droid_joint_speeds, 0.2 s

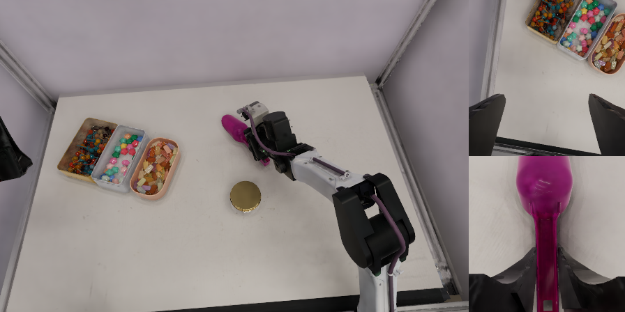R joints 20 124 81 3 -7 -6, 514 -98 31, 67 39 -63, 49 -87 -1, 21. L joints 16 88 117 -72 3 5, 330 394 357, 69 12 -72, 18 -98 0, 90. Camera 71 -19 826, 46 -2 -89, -8 -100 -2

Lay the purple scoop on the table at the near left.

[0.00, 0.03, -0.02, 0.01, 0.00, 0.00, 1.00, 0.00, 0.00, 0.00, 0.00, 0.00, 0.00, 0.00]
